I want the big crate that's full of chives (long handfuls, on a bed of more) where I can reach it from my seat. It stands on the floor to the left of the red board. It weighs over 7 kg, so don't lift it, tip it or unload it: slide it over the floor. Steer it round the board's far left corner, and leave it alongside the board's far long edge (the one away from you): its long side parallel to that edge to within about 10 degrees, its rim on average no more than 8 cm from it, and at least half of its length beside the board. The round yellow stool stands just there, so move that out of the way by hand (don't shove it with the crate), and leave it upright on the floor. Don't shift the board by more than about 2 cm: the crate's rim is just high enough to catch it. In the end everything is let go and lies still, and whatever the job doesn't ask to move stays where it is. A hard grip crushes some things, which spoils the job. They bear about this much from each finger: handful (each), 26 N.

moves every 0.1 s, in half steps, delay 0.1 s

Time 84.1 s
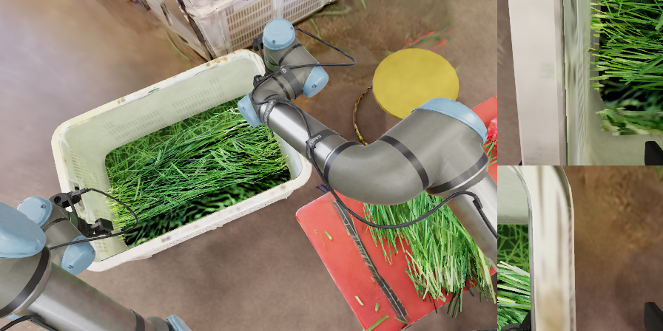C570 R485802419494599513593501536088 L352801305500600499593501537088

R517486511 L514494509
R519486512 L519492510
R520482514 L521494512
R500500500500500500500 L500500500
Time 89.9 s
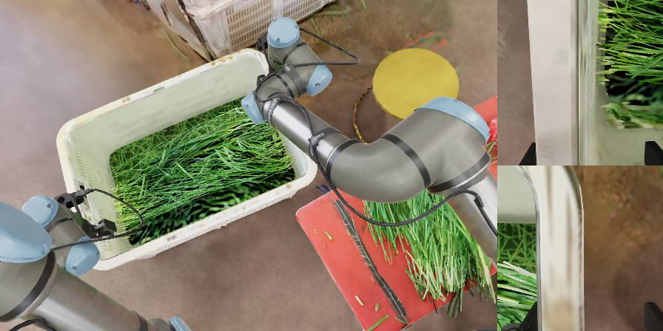C570 R487804419494599511593502537088 L354800303498600497593503538087

R507498503 L509496502
R507498503500498500500 L509494502
R507498503 L507496503
R505498503 L507496503
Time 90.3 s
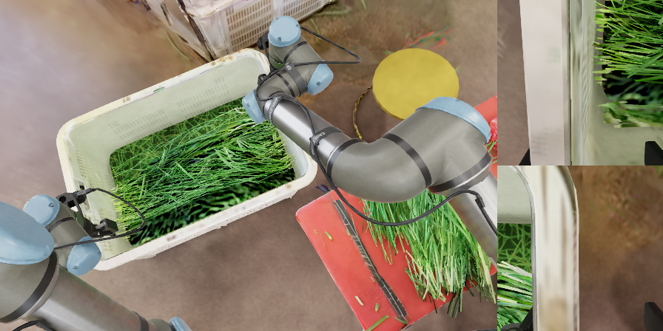C570 R488803420494599511593502538088 L356799304498600497593503538087

R505498503 L507498503
R507498503 L509496502
R505498505 L509496502
R508498506 L509496504
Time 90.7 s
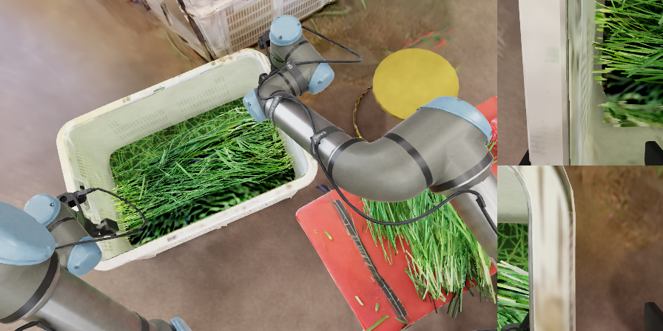C570 R489803420494599511592502538088 L356799303498600496592503538088

R508498506 L508496506502498500500
R510500506 L508496506
R512500506 L508496506
R512500508 L510496506
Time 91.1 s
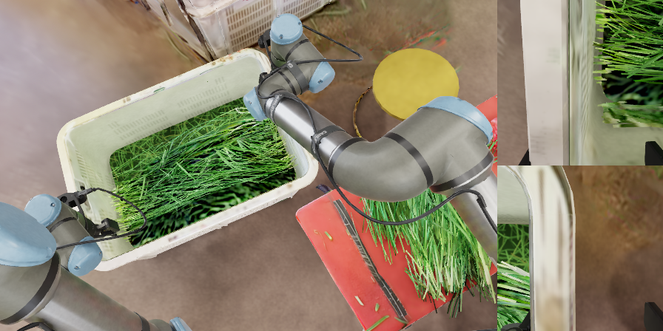C570 R489803421493599511592502538088 L357799303498600496592503539088

R512500508 L508496506
R512498509 L510496506
R512498508500500498500 L508496506
R512498509 L510496506
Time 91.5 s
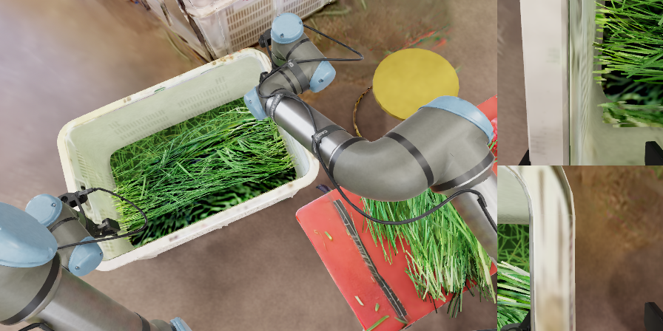C570 R489802421493599511592502538088 L358799303498600496592503539088

R512500508 L508496506
R512502508 L508496506
R512502509 L506494507
R512500509 L508494506
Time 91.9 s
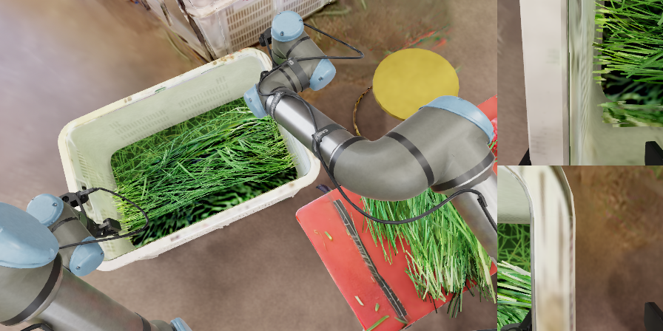C570 R490802421494599510592502539088 L358799303498600496592503539088

R512500509502500500500 L508496506
R514500509 L506496507
R515500511 L510494510
R517500511 L512494509
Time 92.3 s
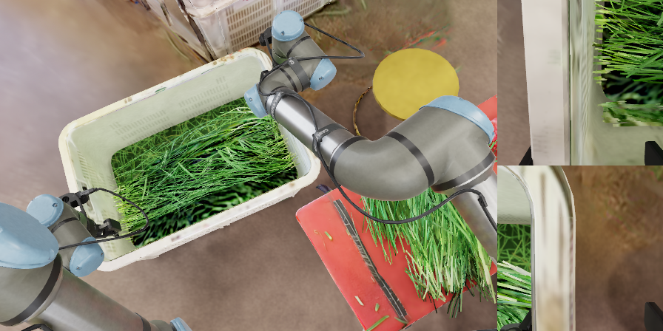C570 R490802422493599510592502539088 L359798303498600496592503539088

R517498511 L510496510
R514500509 L510496508502500500500
R517498511 L510494510
R524496515 L512494509
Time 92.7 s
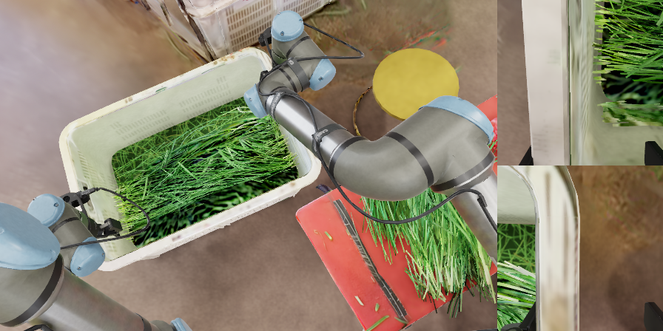C570 R490802422493599510592502539088 L359798303498600496592503539087

R524496513 L515492511
R527492518 L517490512
R524494515502498498500 L513494511
R500500500500500500500 L500500500500500500500
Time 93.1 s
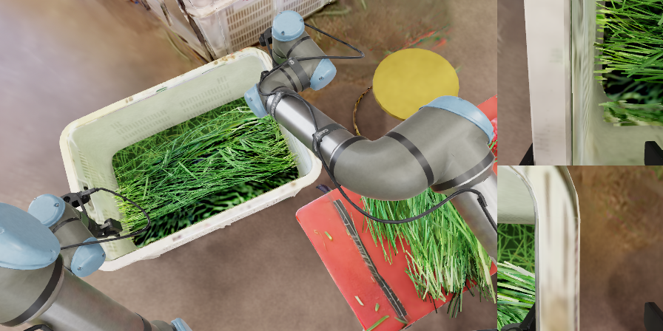C570 R490802422493599510592502539088 L360798303498600496592504539088

R500500500 L500500500
R496500499 L499500504
L497500503
L494502501
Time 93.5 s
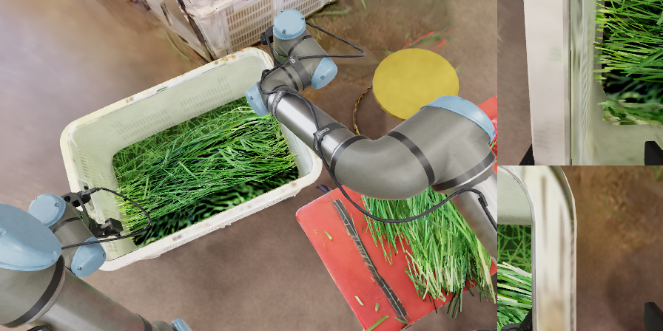C570 R491802422493599510592502539088 L359798303498600496592503539087

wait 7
R496500499 L498500498
R495500497
R495500497
L500500500
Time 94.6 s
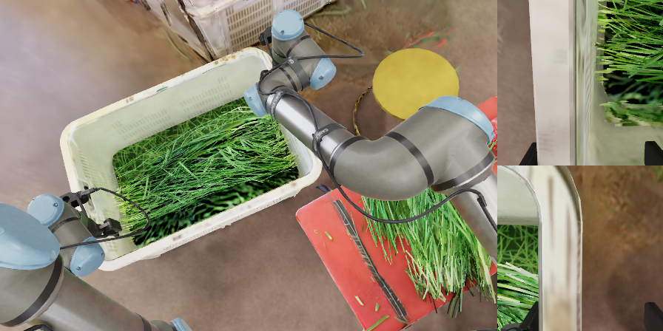C570 R490802422493599510592502540088 L359798303498600496592503539087

R502500502 L502500502
R505498503 L505498503
R507496505 L507496503
R509496504 L507496503
R509494504 L507496503
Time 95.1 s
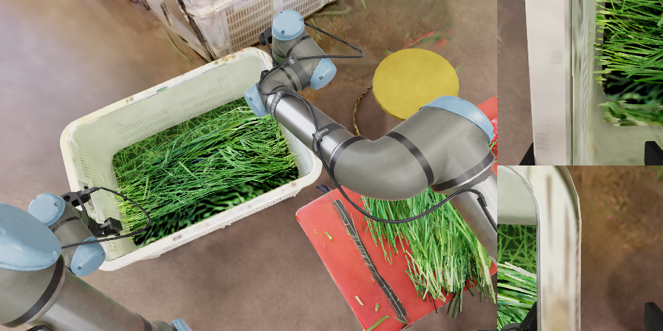C570 R490802422493599510592502540088 L360798303498600496592503539087

R509494504 L509498502
R511496504 L509498504
R511498504 L509498504
R511498504 L510498506
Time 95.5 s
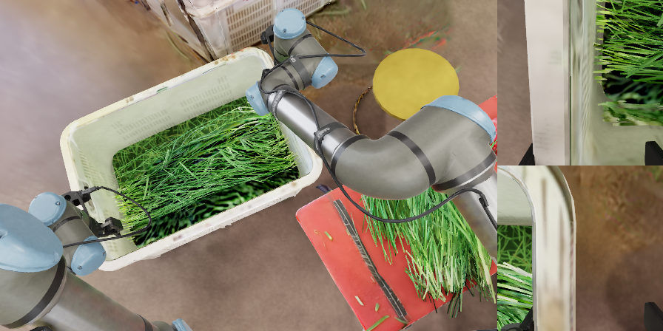C570 R491801422493599510592502540088 L360797303497600496592504540088

R513496505 L512498506
R513496505 L512498506
R516496507 L512498506
R516496507 L511500504
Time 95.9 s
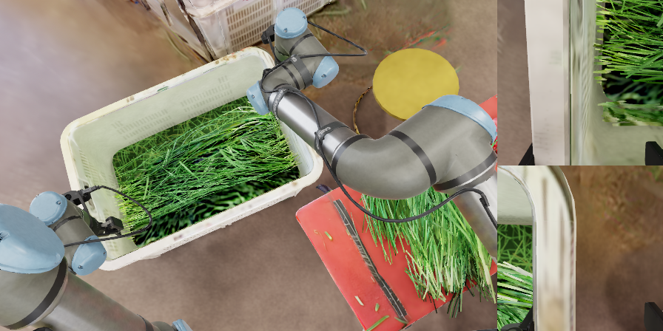C570 R491801423493599510592503540088 L360797304497600496592504540088

R516496507 L512500506
R516496507 L509500504
R516496509 L509498504
R516496509 L507498505
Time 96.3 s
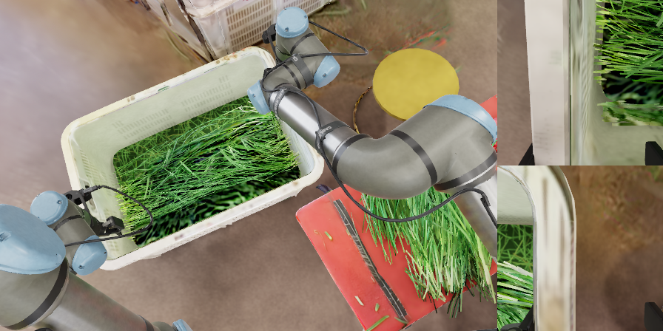C570 R492801423493599510592503540088 L361797304497600496592504540088

R516496509 L507500505
R516496507 L507502503
R516496507 L507500503
R516496507 L507502503
R514496507 L507502503
R516496507 L505500503
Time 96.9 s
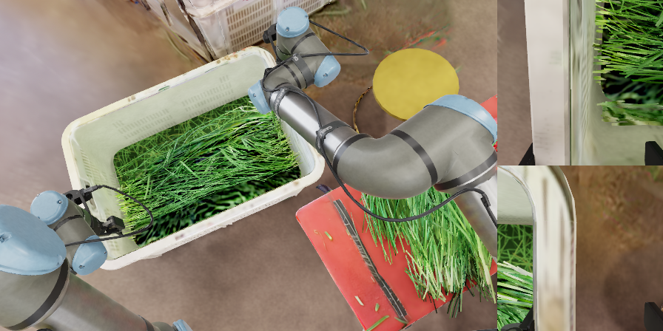C570 R492801423493599510592503540088 L361797304498600496592504540088

R517494511 L507500503
R518492508 L505500503
R514496509 L505500503
R500500500 L500500500
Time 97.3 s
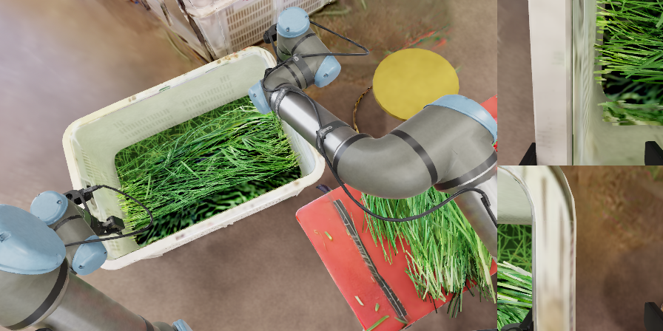C570 R493802423493599509592503540088 L361797304498600496592504539087

R500500500500500500500
L496502499
hold
hold
